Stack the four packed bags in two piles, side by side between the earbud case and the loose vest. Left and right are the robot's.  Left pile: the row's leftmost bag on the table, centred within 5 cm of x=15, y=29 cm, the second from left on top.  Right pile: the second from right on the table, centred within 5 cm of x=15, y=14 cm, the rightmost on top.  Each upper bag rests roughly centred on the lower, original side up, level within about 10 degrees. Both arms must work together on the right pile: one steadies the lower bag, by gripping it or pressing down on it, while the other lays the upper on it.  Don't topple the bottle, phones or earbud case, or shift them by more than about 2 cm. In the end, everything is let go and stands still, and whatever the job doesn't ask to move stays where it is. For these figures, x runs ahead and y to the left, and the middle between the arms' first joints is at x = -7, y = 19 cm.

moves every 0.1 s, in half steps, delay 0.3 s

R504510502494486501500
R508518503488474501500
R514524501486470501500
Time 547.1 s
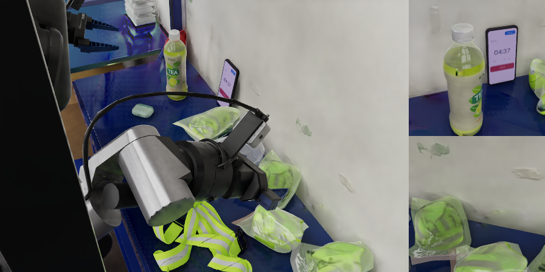C541 R528641384562556555565503424101e428628332 L443641512595527514515498401101e337607452

R514524503486468501500e555466448
R514524503484468502500e557460448
R512524501484468500500
R512524503486470499500
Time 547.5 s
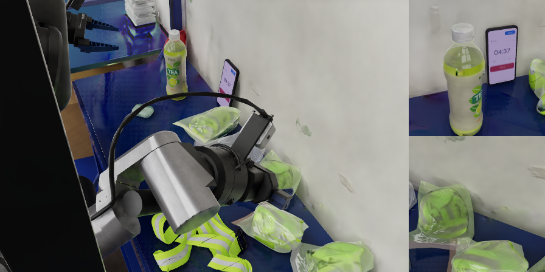C541 R530644384551561561577498437101e436625326 L443641512595527514515498401101e337607452

R512524503486470501500
R513522505486468501500e566458473
R515522505484468502500e568452473
R514526501484470502500
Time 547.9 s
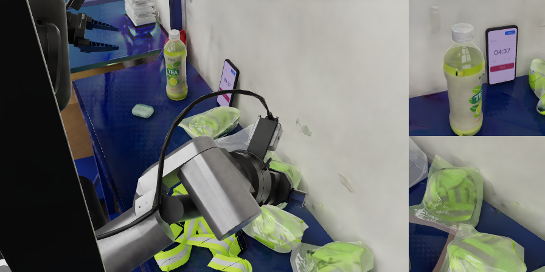C541 R532649385537568564590492457101e448618319 L443641512595527514515498401101e337607452

R512522503486468501500
R512522503486468501500e564460500
R514520503484470502500e566454500
R514524501484470502500
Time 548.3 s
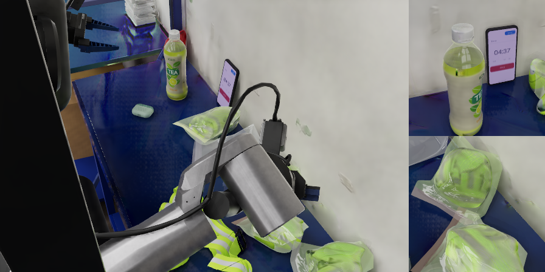C541 R535654385522575563597489480101e460611316 L443641512595527514515498401101e337607452

R514522503486468501500
R515520505486470501500e560466522
R515518505486470499500e558462520
R510512499490482499500
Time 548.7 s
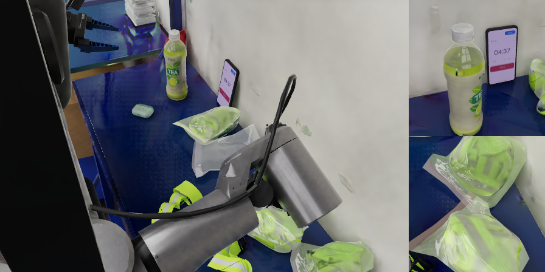C541 R537658385509581558599489501101e471605317 L443641512595527514515498401101e337607452

R508510503492484501500
R508514501490478501500
R509514505492480501500e538472522
R509510505492484501500e534468517
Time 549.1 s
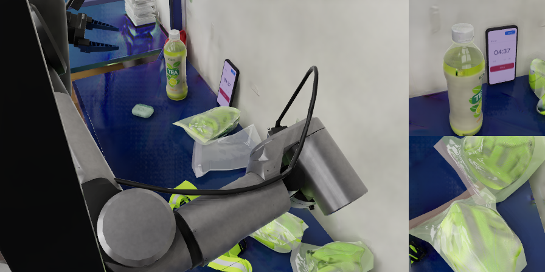C541 R539663386497586551597490522101e482599322 L443641512595527514515498401101e337607452

R510512497490484499500
R508510501492484501500
R506510503494486501500
R506508503494486501500e524478520
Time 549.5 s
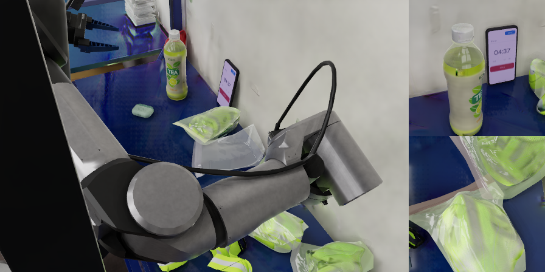C541 R540665386490589545593492536101e489596326 L443641512595527514515498401101e337607452

R504508504494488501500e524472518
R508508497492488499500
R506508501494488501500
R504508504494488501500
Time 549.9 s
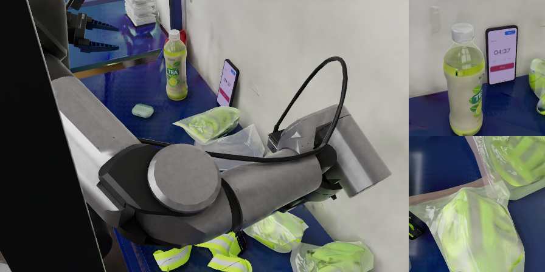C541 R541667386485591539589494546101e493594331 L443641512595527514515498401101e337607452

R504506502496492500500e515482513
R504506502496492500500e515480513
R507508493494490499500
R506508501494488501500
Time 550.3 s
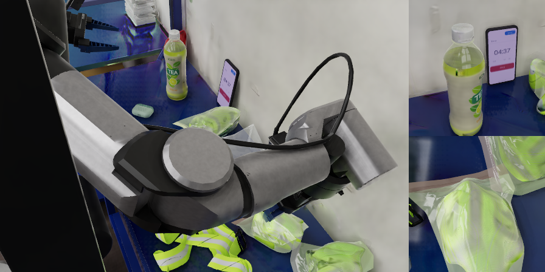C541 R542669387482592534584496553101e496592335 L443641512595527514515498401101e337607452

R504508502494488501500
R505508506496488500500e514486525
R502506502496492500500e514484519
R504502498
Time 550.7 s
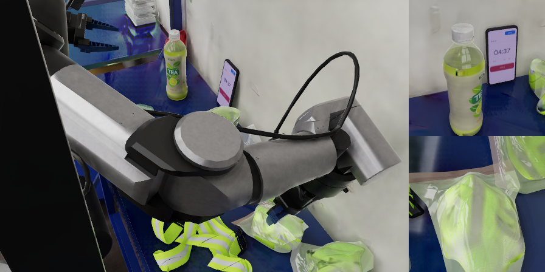C541 R543671386480593529580499560101e499590339 L443641512595527514515498401101e337607452

hold
hold
hold
R500510502 L503508492501508508500
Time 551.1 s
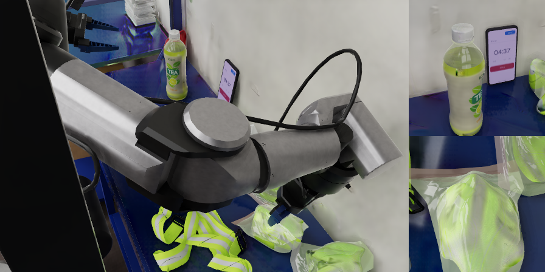C541 R544672387478594526577500564101e501588342 L443641512595527514515498401101e337606452

R498520504 L506514483502516516500
R495528507 L510514477504520518500
R493528507 L510514477504520518500e478468564
R493528507500498502500 L510516477504520518500e481468568
R493528507e503500512 L508518475504520518500
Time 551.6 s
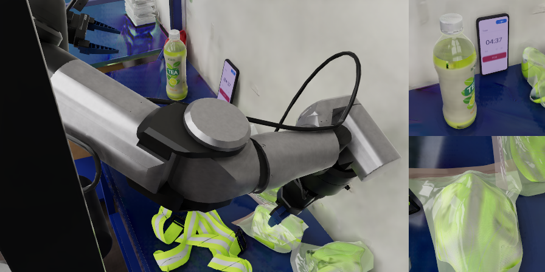C541 R544674387479594526577500563101e501589343 L443643510594534507508500400101e335604458

R492528505e503498510 L508516477504520518500
R496524500 L510514477504520518500
R496524504 L510514477504522518500
R495526507 L510516475504522518500
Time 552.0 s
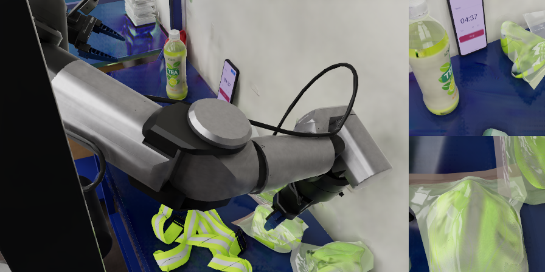C541 R543679389478594527577500564101e501591345 L445647505589546496494502400101e332599471

R494530503 L510516477504520518500
R494530503 L510514475504520518500
R494528503 L510514477504522518500
R494528503 L510514477504522516500
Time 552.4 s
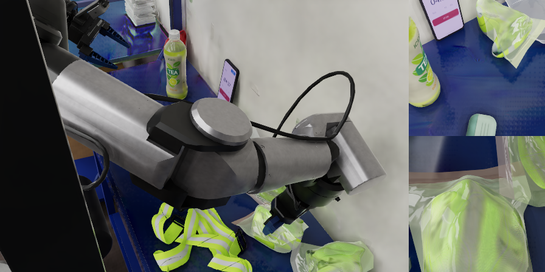C541 R542684390478594527577500564101e501593347 L446650501581557485480502402101e333595484

R494530503 L510516479504520516500
R494530503 L508516479504520518500
R494518501500498500460 L507508487503512512500
R496506498500498500460 L504502496
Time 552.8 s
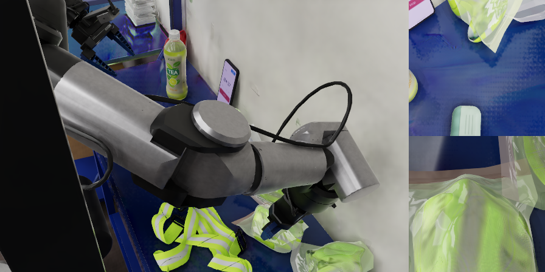C541 R542689390478594527577500564101e501595350 L448654497570567476466501406101e338594497

R498502498500500500460
R498502498500500500460
R498502498500500500460
R500502498500500500460
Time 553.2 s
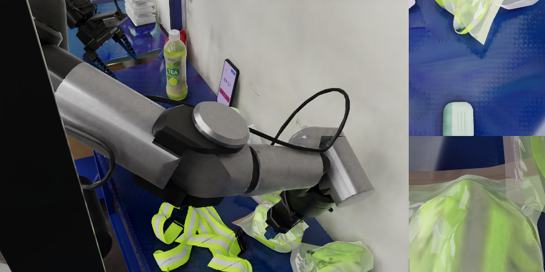C541 R541692391478594526577500564070e501597351 L449655495564572472460500408101e342593504

R500502498500500500460
R500502498500500500460
R498490498500496500490
R498478496498492500490
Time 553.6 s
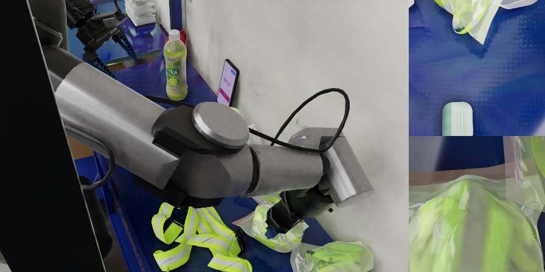C541 R541692391478594527577500564066e501597351 L449655495564572472460500408101e342593504

R495474494498480500490
R496472496500470498490
R494474497500466496490e510474499
R493476495498464496490
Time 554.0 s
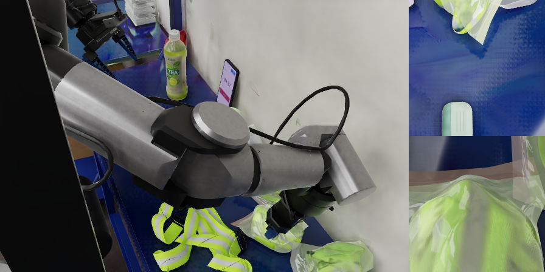C541 R540690389477594524573500568066e501596350 L449655494563572472460500408101e342593504

R495476494498468496490
R496472498500474496490
R498480500500486498490
R498482504
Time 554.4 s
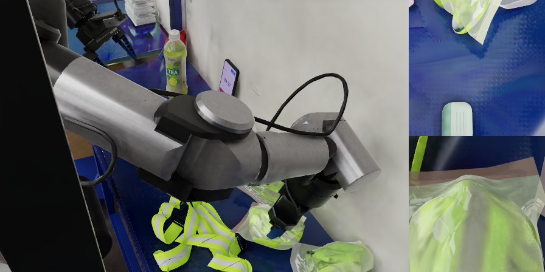C541 R539686388474595518557500582066e502592350 L449655494563572472460500408101e342593504

R498480504500496498490
R498478504e505474491
R498480504e505472493
R502480502498496498490
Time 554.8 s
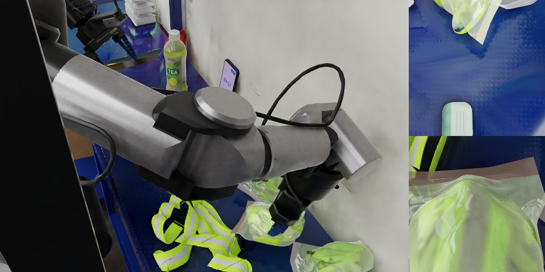C541 R538682387473595514548500588066e503589349 L449655494563572472460500408101e342593504

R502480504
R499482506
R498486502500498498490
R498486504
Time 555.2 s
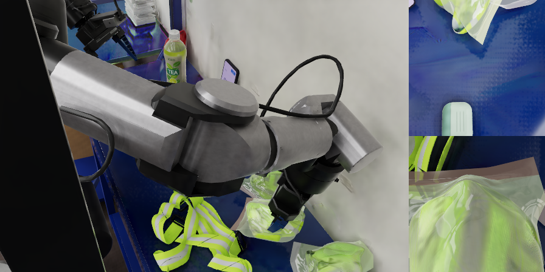C541 R537679387474596513546500589066e503585347 L449655494563572472460500408101e342593504

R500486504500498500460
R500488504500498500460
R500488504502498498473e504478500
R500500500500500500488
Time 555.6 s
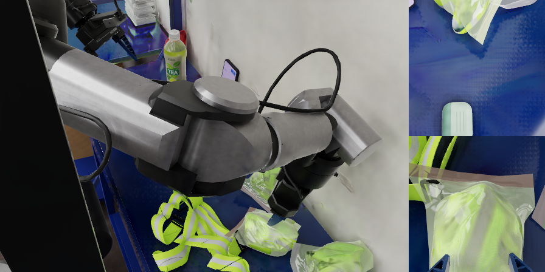C541 R537676387474596513545500589036e504584346 L449655494563572472460500408101e342593504

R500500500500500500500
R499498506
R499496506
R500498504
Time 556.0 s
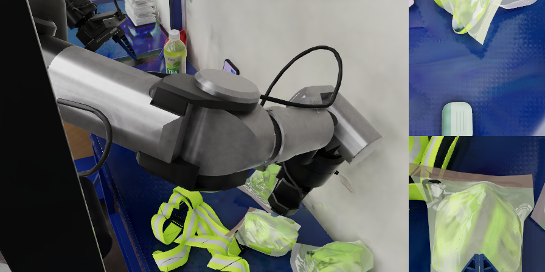C541 R537676387474596513545500590000e504581346 L449655494563572472460500408101e342593504

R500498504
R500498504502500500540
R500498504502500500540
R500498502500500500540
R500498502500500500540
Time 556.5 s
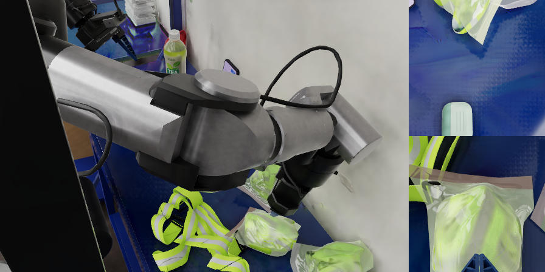C541 R537676388474596513545500589005e504581345 L449655494563572472460500408101e342593504

R500498502500500500540
R500500502500500500540
R500500502500500500526
R500500500500500500512
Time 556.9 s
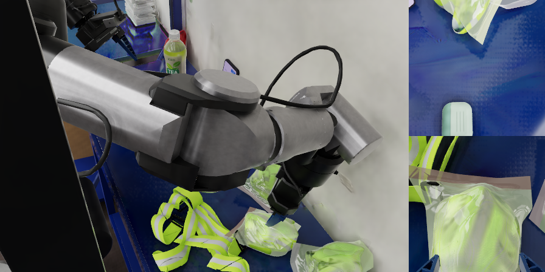C541 R537676388474596513545500589067e504581345 L449655494563572472460500408101e342593504

hold
hold
hold
hold
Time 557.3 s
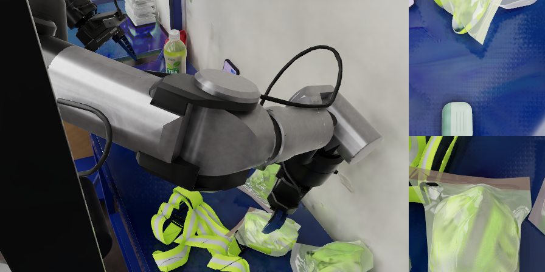C541 R537675388474596513545500589101e504582346 L449655494563572472460500408101e342593504

R498510500502502502500
R498522500503502506500
R498530500503502508500
R496528502503504508500
R496528500
R496530500
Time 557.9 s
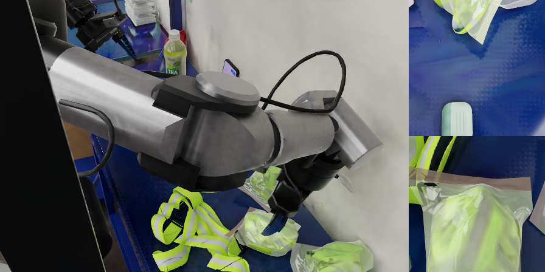C541 R537678388472595515545499589101e504583347 L449655494563572472460500408101e342593504

R498530500
R498530500
R498530500
R498530498
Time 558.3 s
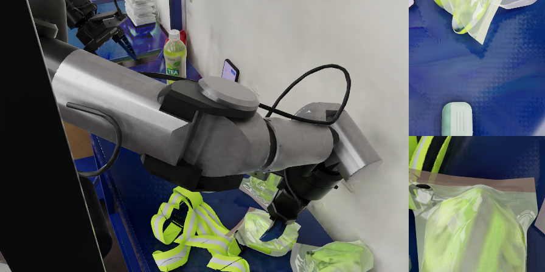C541 R536683388470594516547500588101e504588351 L449655494563572472460500408101e342593504

R498530498
R498530498
R498520498500500500460
R498508496500500500460
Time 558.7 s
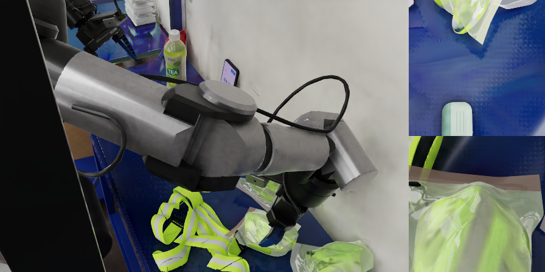C541 R536688389470594517547499588101e504591354 L449655494563572472460500408101e342593504

R498504498500500500460
R498502498500500500460
R498502500500500500460
R498502500500500500460
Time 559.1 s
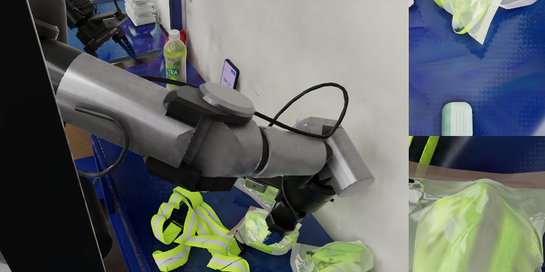C541 R536691389470594517547499588067e503593356 L449655494563572472460500408101e342593504

R500502498500500500460
R500502500500500500460
R500490500
R500478498
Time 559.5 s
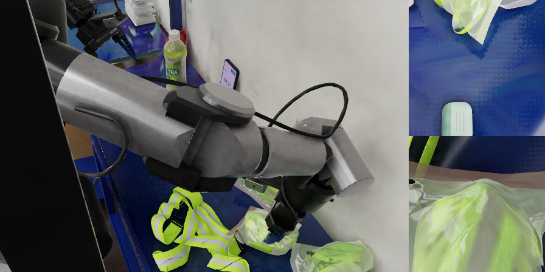C541 R536691389470594517547499588063e503593355 L449655494563572472460500408101e342593504

R500470498
R502466500e509468487
R502466502e509468491
R506466497
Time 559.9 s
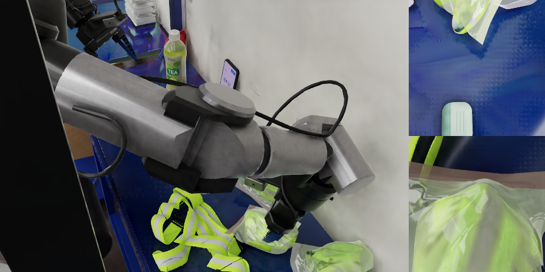C541 R536689388470594517547499588063e503591354 L449655494563572472460500408101e342593504

R506466499
R504468502
R502468502
R502466502
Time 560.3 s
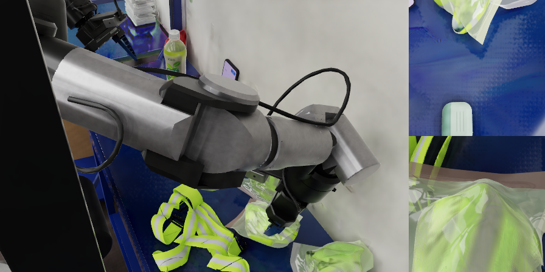C541 R536683388470594516547499588063e504586350 L449655494563572472460500408101e342593504

R502466502
R504466504
R502476504
R504488504
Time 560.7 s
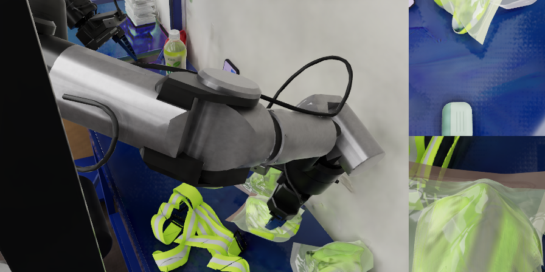C541 R536678388470594516547500588063e505582348 L449655494563572472460500408101e342593504

R502494502
R502496504
R502496504
R502496504
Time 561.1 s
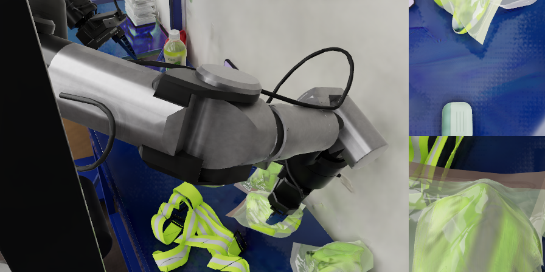C541 R536674388470594516547500588063e505580347 L449655494563572472460500408101e342593504

R502496502
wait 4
R492500517500490500490e503500510
R466498564504462500490e509500533
R427494620510424499490e514498565
R389488660512390497490e517492595
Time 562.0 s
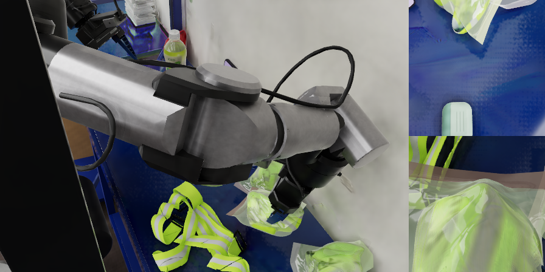C541 R536674389470594516546499589063e505580348 L449655494563572472460500408101e342593504

R358480667513364493490e512482619
R334472653513344489490e503470634
R329470617509334487490e488462642
R335474576503334486490e472456643
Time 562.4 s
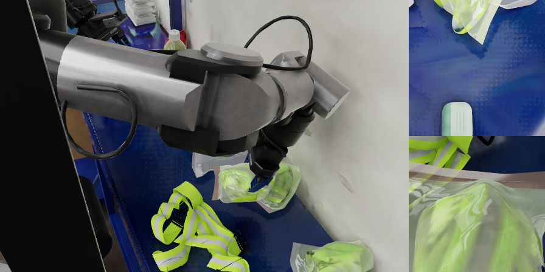C541 R520672413466594503486492599063e507579362 L449655494563572472460500408101e342593504

R357480534494340484490e459452635
R386486501488354485490e449454619
R418492484487378487490e447460596
R449496475487408489490e454468569
